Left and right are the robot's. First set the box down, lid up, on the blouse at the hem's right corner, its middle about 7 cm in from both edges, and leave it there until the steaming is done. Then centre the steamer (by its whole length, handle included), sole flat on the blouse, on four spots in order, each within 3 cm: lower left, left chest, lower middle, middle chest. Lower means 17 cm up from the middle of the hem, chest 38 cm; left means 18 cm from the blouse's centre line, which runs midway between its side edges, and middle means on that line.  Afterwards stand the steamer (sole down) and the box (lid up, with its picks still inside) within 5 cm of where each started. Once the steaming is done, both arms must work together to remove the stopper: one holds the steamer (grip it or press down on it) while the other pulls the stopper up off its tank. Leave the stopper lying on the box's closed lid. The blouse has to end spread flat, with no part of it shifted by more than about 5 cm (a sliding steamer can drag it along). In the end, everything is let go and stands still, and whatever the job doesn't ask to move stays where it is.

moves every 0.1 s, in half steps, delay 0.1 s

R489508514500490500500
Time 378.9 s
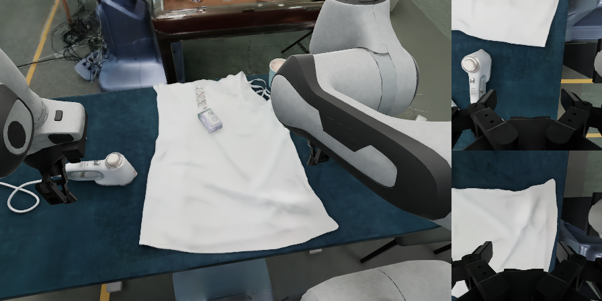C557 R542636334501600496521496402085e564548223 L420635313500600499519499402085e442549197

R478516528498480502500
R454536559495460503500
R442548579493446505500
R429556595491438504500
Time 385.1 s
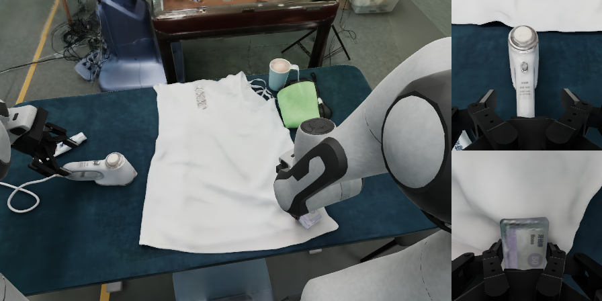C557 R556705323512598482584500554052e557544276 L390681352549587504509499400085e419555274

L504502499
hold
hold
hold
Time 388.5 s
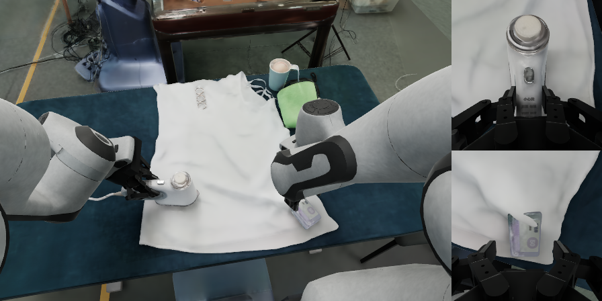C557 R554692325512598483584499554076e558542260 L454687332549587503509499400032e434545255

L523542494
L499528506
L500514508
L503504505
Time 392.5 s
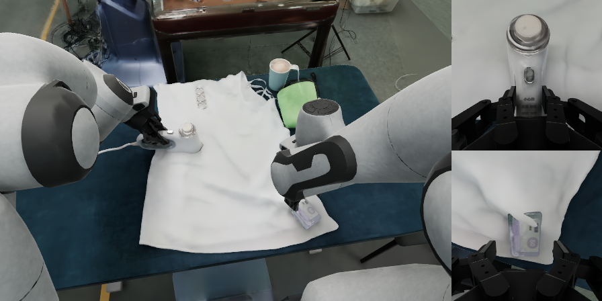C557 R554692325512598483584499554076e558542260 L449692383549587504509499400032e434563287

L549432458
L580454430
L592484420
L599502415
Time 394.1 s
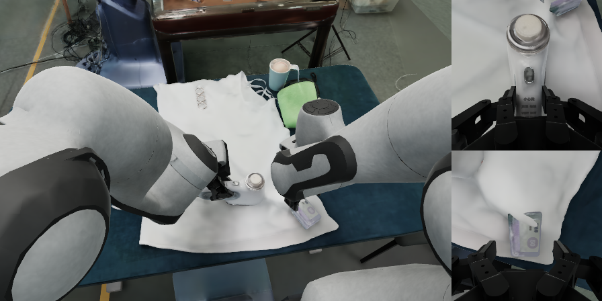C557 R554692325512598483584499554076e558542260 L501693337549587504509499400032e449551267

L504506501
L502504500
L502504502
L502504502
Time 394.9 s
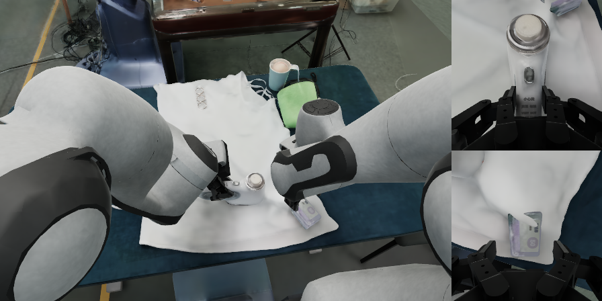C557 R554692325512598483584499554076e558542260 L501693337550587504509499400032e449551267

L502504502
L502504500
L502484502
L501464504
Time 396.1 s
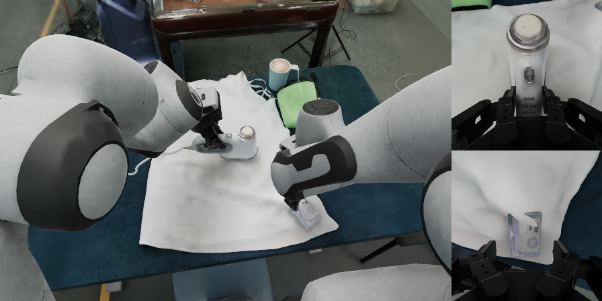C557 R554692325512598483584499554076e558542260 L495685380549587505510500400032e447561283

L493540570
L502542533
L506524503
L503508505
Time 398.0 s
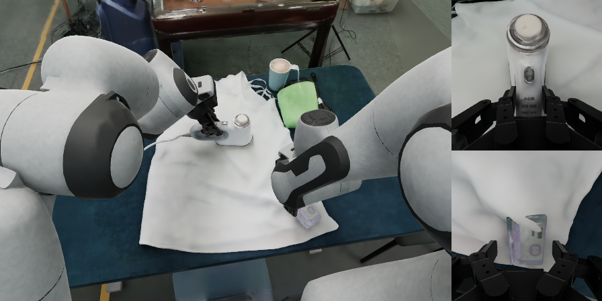C557 R555701324512598482584500554067e557543270 L488686387549587504510499400032e444566289

R506528501 L376482454
R504510501500500498460 L376500454
R502506498500500500460 L382496455
R502504500500500500460 L382488457
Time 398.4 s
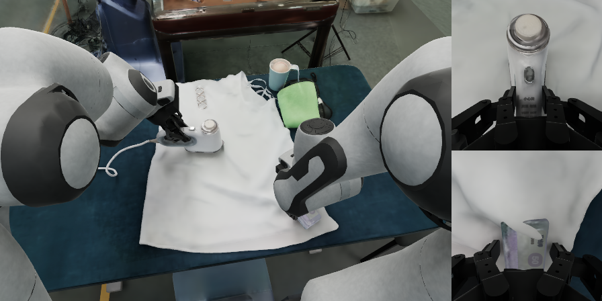C557 R556705323512598483584499554057e557544276 L461685378549587504510499400032e436559282

R500502502500500500460 L380488455
R500482502500500500460 L378494455500498498490
R500464502500500500460 L380494455
R479440525500500500460 L380492455
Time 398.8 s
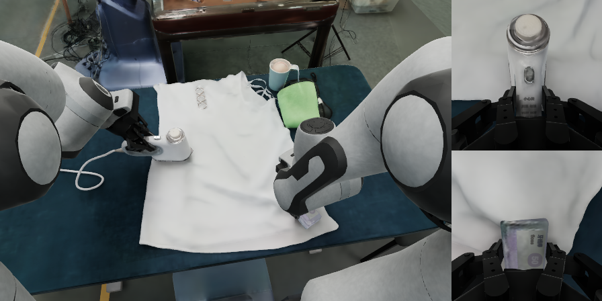C557 R556702324512598483584499554052e557544273 L435685368550587505511499401032e428555277

R459432545 L380490457
R430456578 L378492457500500500490
R419482595 L378494457
R414506602 L391506461
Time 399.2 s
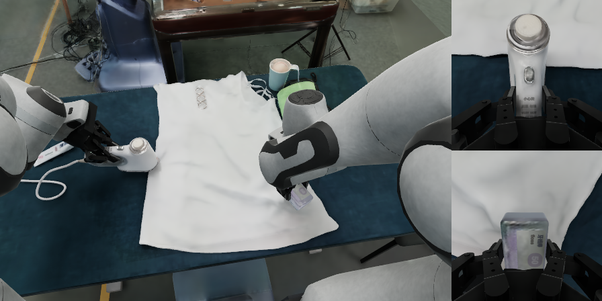C557 R543692338512598484584499554052e554544271 L410685359549587505511499401032e421555275

R416506602 L401520465
R418498603 L443538481
R418498603 L475542493
R416504602 L501526506
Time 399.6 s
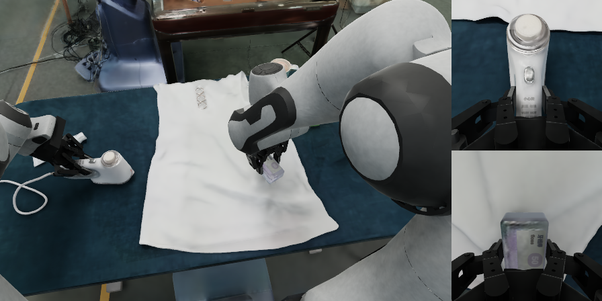C557 R524692362512598483584499554052e548551290 L396693353550587504511499401032e416558277

R416504602 L500514508
R416502602 L497504504
R416500602 L498504502
R418502603 L498506502
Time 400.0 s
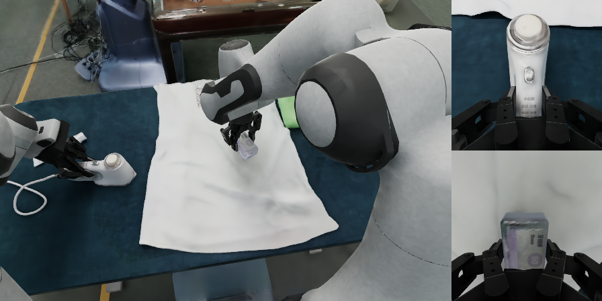C557 R508693380511598483584500554052e542561303 L396694354550587504511499401032e415559279

R417502605 L498510502
R417504605 L498510502
R417506605 L498510502
R435532585 L498510502
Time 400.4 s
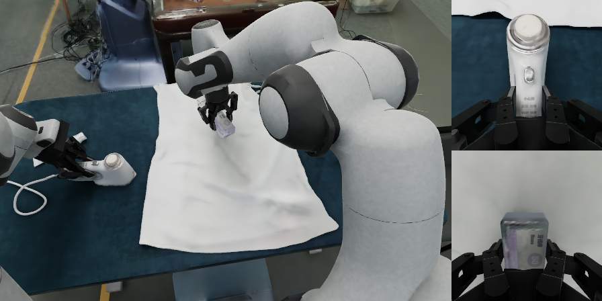C557 R490693401511598483584500554052e534577316 L396694354550586505511499401032e415559279

R451554566 L498510502
R477558534 L498510502
R493542515 L498510502
R502518502 L498508502
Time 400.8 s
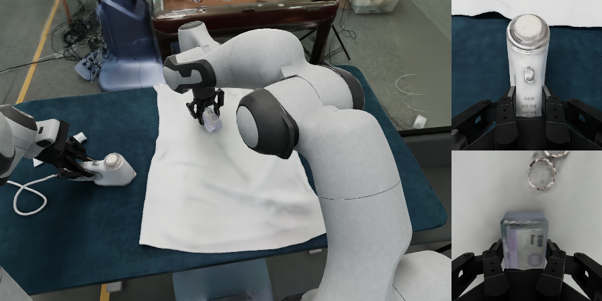C557 R484704409512598482584500554052e529592323 L396694354550586505511499401032e415559279

R502512502 L498508502
R502510502 L498510502
R502506502 L498508502
R502506502 L498508502
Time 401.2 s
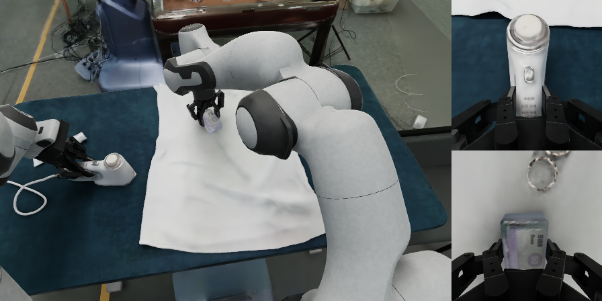C557 R484705409512598482584500554052e529593324 L396694354550586505511499401032e415559279

R502506502 L498508502
R502506502 L498510502
R502506502 L498508502
R502506502 L498508502
R502506502 L498508502
R502504502500500500520 L498508502
R502504502500500500520 L498508502
R502502502500500500520 L498508502
R500498502502500500514 L498510502
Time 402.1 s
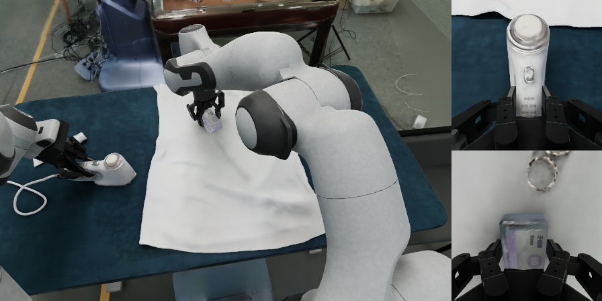C557 R484706409512598482584500554067e529593324 L396694354550586505511499401032e415559279

R498472500500498500505 L498508502
R498454498 L498508502
R488420488500514498500 L498508502
R477400479504528499500 L498508502
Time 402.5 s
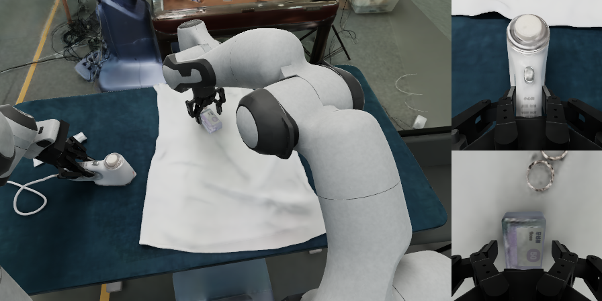C557 R483698410512598483586499551072e529589321 L396694354550586505511499401032e415559279

R448408454506548499500 L498508502
R427430435509566498500 L498508502
R410462424509570498494 L498508502
R408470424509568498494 L498508502
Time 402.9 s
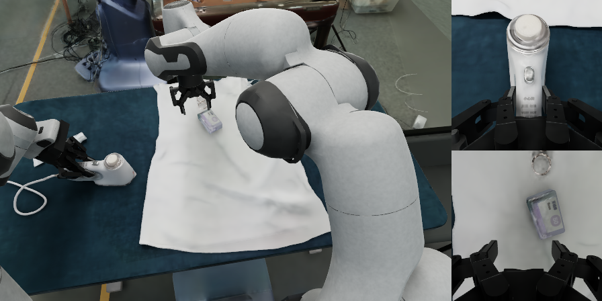C557 R469682399506599485599495509070e526577313 L396694354550586505511499401032e415559279

R412470426509570498487 L498508502
R412468428511570498492 L498508502
R408470426511568498488 L498508502
R410472424511570498495 L498508502
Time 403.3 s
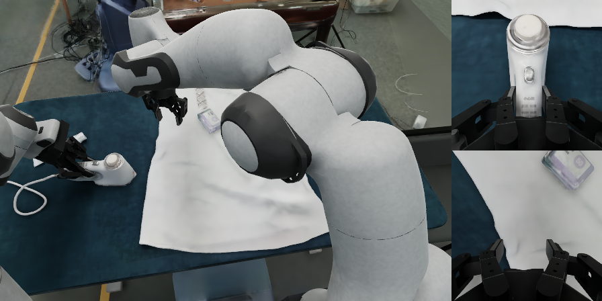C557 R449677383501600490590495458056e520571304 L396694354550586505511499401032e415559279

R412474428509570498500 L498508502
R412478428509570498500 L498508502
R408486426509564496500 L498508502
R406490425509560496500 L498508502
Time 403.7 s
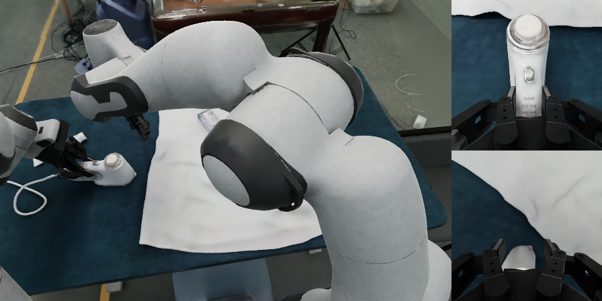C557 R430673368500600497558497418052e514568295 L396694354550586505511499401032e415559279

R415500435507534497500 L498508502
R426510448502508500500 L498508502
R460522472 L498508502
R482524488 L498508502
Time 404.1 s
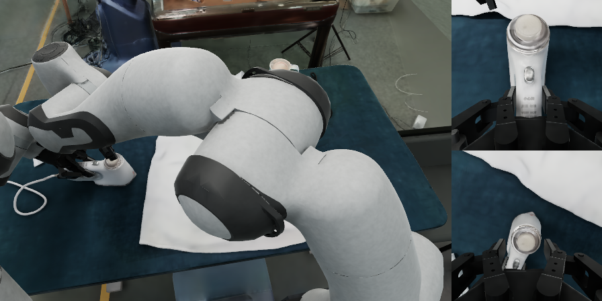C557 R414675356500600500545499411052e507571290 L396694354550586505511499401032e415559279

R496514497 L498508502
L498508502
R498494498 L498508502
R500494498 L498508502
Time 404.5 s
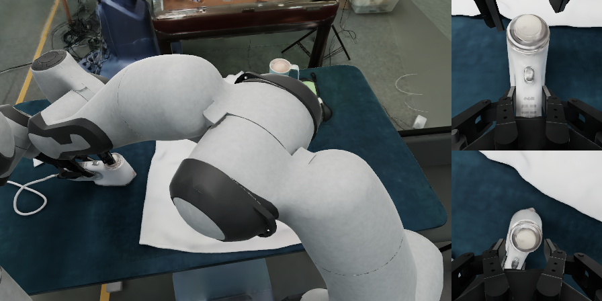C557 R414677356500600500545500411052e506573291 L396694354550586505511499401032e415559279

R502496498 L498508502
L498508502
L498508502
L498508502
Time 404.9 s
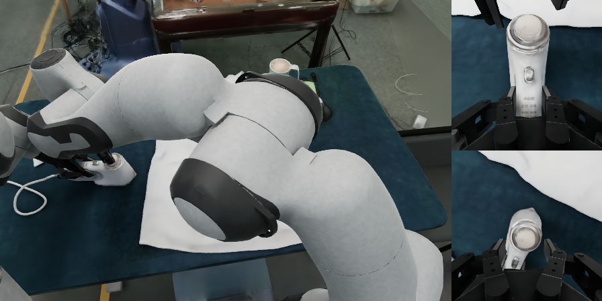C557 R414676356500600499545499411052e506573291 L396694354550586505511499401032e415559279

L498508502
R500512500500500500495 L498508502
R500524500500500500495 L498508502
R500528500500500500493 L498508502
R498524502 L498508502
R498512502 L498508502
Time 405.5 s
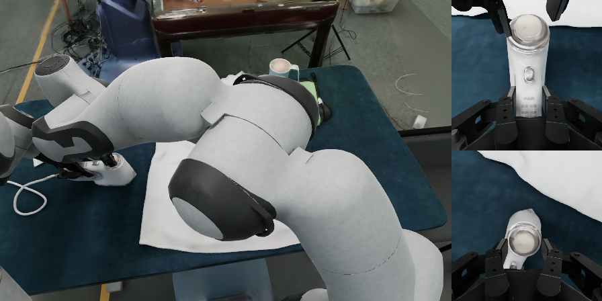C557 R415681356501600499545499411043e505574291 L396694354550586505511499401032e415559279

R498508502 L498508502
R500506502500500500460 L498508502
R498506502500500500460 L498508502
R497504504500500500460 L498508502
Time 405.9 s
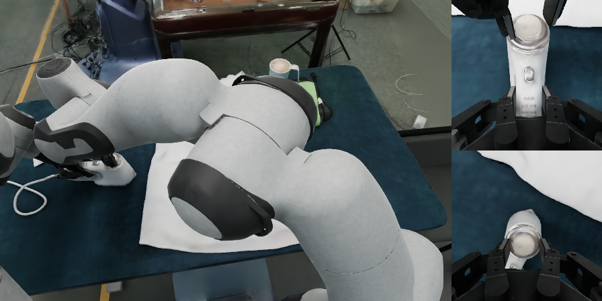C557 R415682356501600499545499411031e505574291 L396694354550586505511499401032e415559279

R498504500500498500469 L498510502
R498504500500498500472 L498508502
R498504500500500500472 L498508502
R498504500500500500472 L498508502
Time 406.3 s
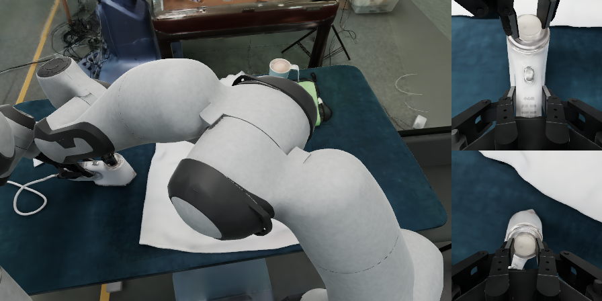C557 R415682356501600499545499411028e505574291 L396694354550586505511499401032e415559279

R498504500 L498508502
R498504500 L498508502
R498504500 L498508502
R498500500 L498508502
R498496500 L498508502
R498488500 L498508502
R498482500 L498508502
R498472500 L498508502
R498462500 L498508502
R500454500 L498510502
R500452500 L496512501
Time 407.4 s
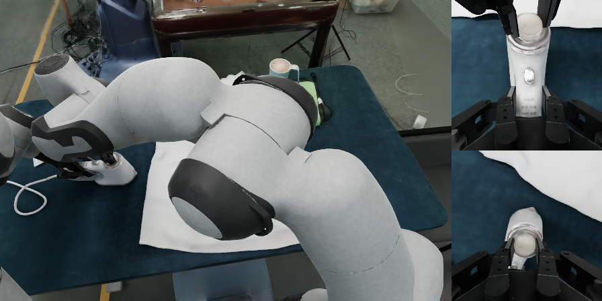C557 R414677356501600499545499411028e505573291 L396694354551586505511499401032e415559279

R502474500 L496512499
L494510499
R502504502 L492510499
R500496502 L492510499
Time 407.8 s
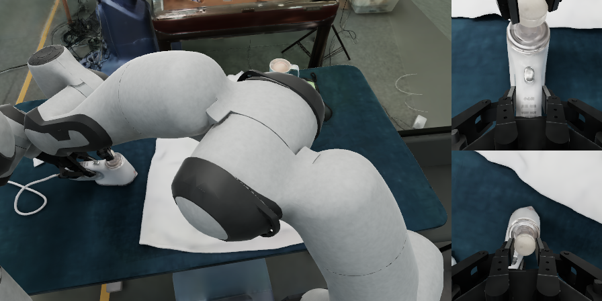C557 R414675356501600499545498411028e506572290 L397694354551586505511499401032e415559279

R500494502 L492510499
R502496502 L492510499
L492510499
L492510499
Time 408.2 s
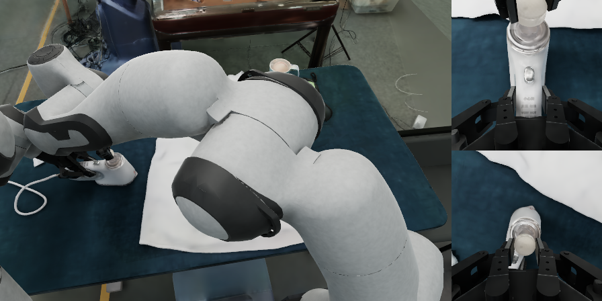C557 R414674356501600499545499411028e507571290 L397694354551586505511499401032e415559279

L492510499
L492510499
R514498511 L492508499500498502532
R528498522 L492508499500498502532
R557498543 L492506499502498502532
R575502557 L498498500500500500525
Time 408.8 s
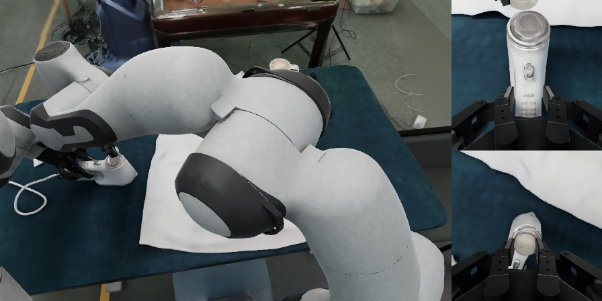C557 R420674361501600499545499411028e509570292 L396695354550587505511499401048e415559279

R593510570 L492480500500500500520
R596516573 L484470499500500500511
R596522575 L471450494500498500510
R594522573 L467438492500498500508
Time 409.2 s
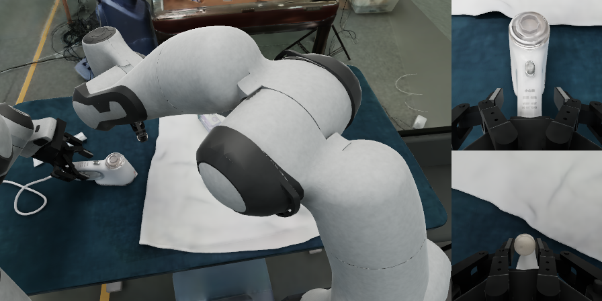C557 R441677377501600499545499411028e516567296 L393690354550587506512500401070e415558277

R594522573 L465436493500500500512
R594522575 L466440496498500500507
R594524575 L474460495498500500507
R593526577 L482470497
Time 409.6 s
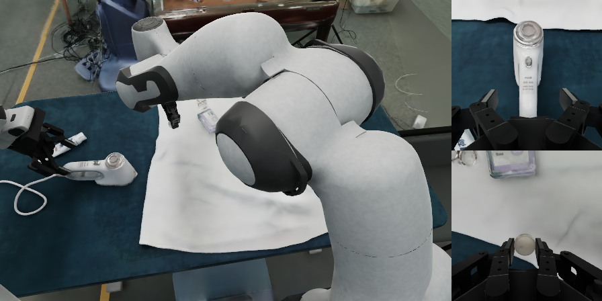C557 R462681392501600499545499411028e522568302 L386678353550587506512500401083e415555272

R592530576 L494486497
R591530578 L498494498
R570546560
R548560546
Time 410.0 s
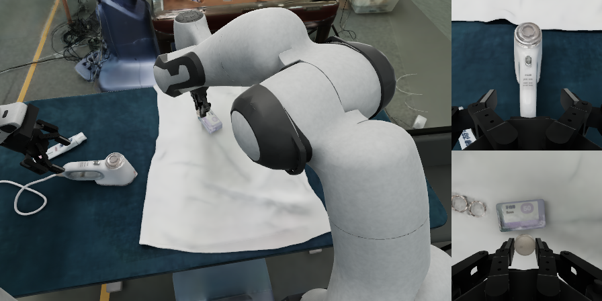C557 R482688407501600499545499411028e526573309 L385677353550587506512500401084e415555271

R514558521
R500542510
R494520501
R496512501
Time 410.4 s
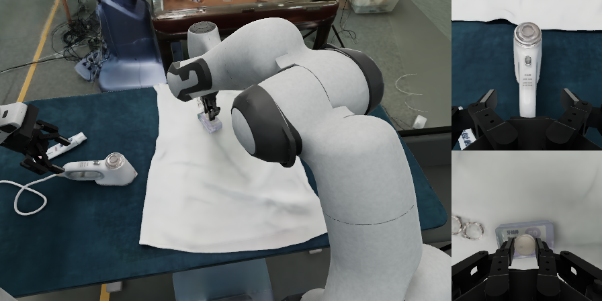C557 R484697410501600499545499411028e527578314 L385677353550587506512500401084e415554271

R498510502
R498506502
hold
hold
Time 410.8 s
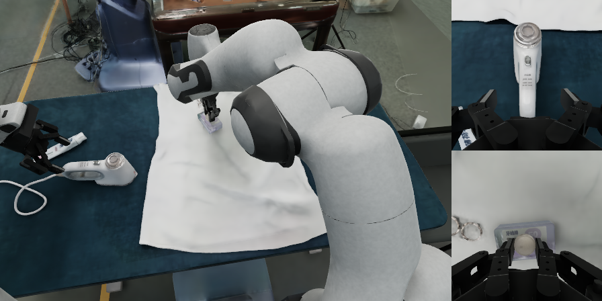C557 R484698410501600499545499411028e526578314 L385677353550587506512500401084e415554271

hold
hold
hold
R500500502500500500522
R500498500500500500522
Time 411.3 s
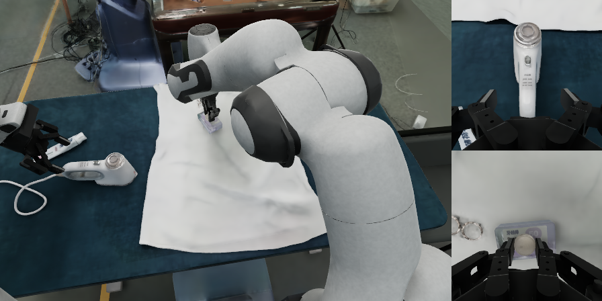C557 R484698410501600499545499411028e526578314 L385677353550587506512500401084e415554271

R500498500500500500522
R500496498500500500514
R500478498500500500514
R500460498500500500508
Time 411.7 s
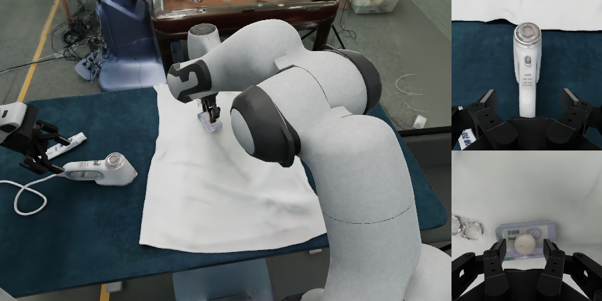C557 R484697410500600499545499411052e527577313 L385677353550587506512500401084e415554271

R503430496500500500524
R503416496500500500518
R505428497498500498523
R505450497498500498515
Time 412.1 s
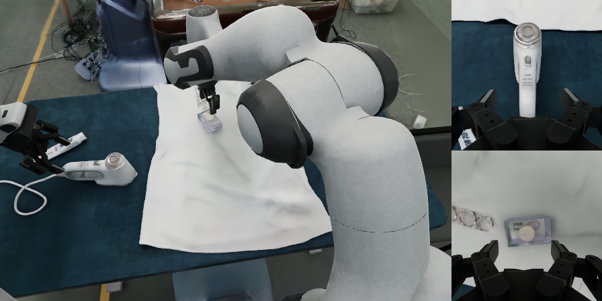C557 R484681410500600499546500411079e529572310 L385677353550587506512500401084e415554271

R502484498500500498506
R502496498
R503500496
hold
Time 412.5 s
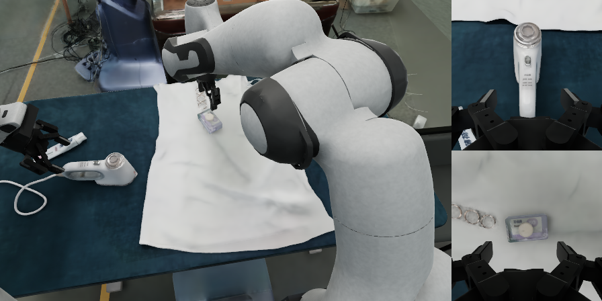C557 R484679410500600499546499411085e529570309 L385677353550587506512500401084e415554271

hold
hold
hold
hold
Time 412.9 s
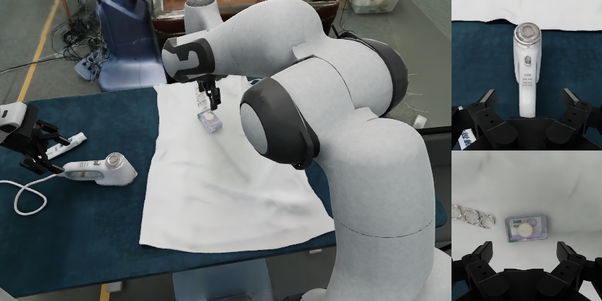C557 R484679410500600499546499411085e529570309 L385677353550587506512500401084e415554271

hold
hold
hold
hold
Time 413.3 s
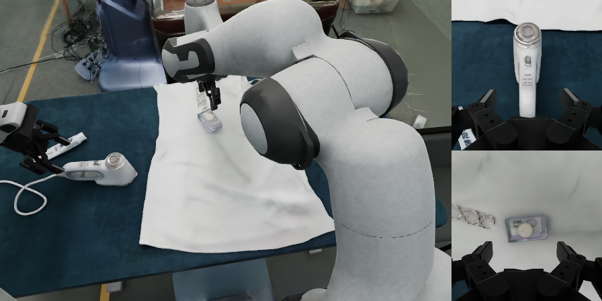C557 R484679410500600499546499411085e529570309 L385677353550587506512500401084e415554271

hold
hold
hold
hold
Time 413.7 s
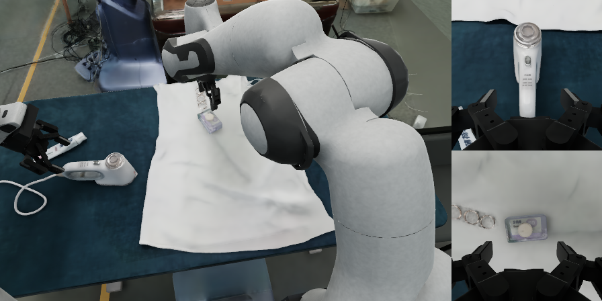C557 R484679410501600499546499411085e529570309 L385677353550587506512500401084e415554271

hold
hold
hold
hold
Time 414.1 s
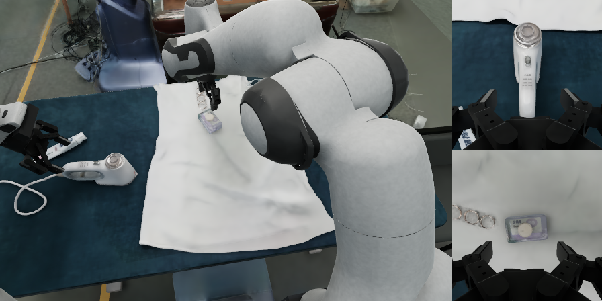C557 R484679410501600499546499411085e529570309 L385677353550587506512500401084e415554271

done
